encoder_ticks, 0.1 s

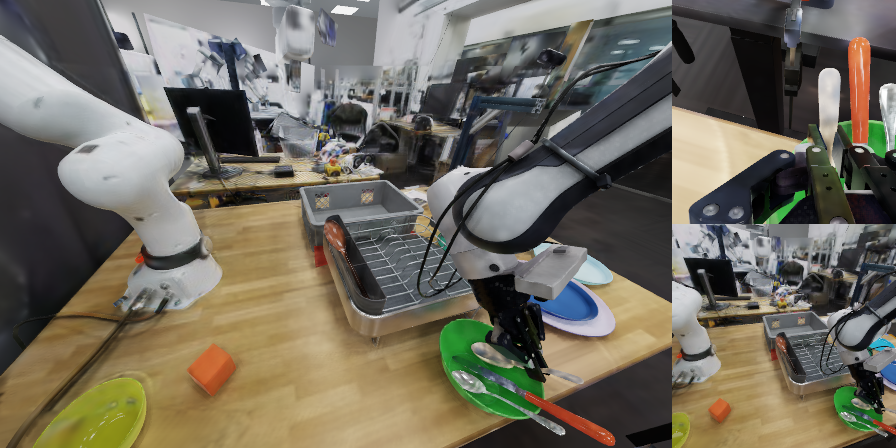R joints 21 38 5 -115 3 107 7, 330 187 95, -69 -21 -70, -27 96 -2, 12. Camera 272 552 469, 80 -25 -55, -28 -96 2
2282,2479,2105,742,2086,3268,2127,12

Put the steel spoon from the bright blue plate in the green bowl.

2277,2503,2112,765,2099,3254,2118,0
